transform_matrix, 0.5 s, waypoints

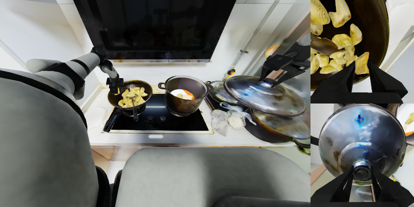R 382 -409 365, 0 0 -100, 94 34 0, 42. L 577 341 172, 10 19 -98, -22 96 16, 34. Base. Camera 64 61 561, 70 0 -71, 0 -100 0
right matrix: -0.345 0.939 -0.001 0.382 0.939 0.345 -0.002 -0.409 -0.002 -0.002 -1.000 0.365; gripper: 0.042
left matrix: -0.971 -0.219 0.099 0.577 -0.198 0.962 0.188 0.341 -0.136 0.163 -0.977 0.172; gripper: 0.034
base: 0.000 0.000 0.000

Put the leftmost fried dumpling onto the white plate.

right gripper: 0.000
left matrix: -0.818 -0.575 0.030 0.544 -0.571 0.816 0.087 0.187 -0.074 0.054 -0.996 0.282; gripper: 0.033
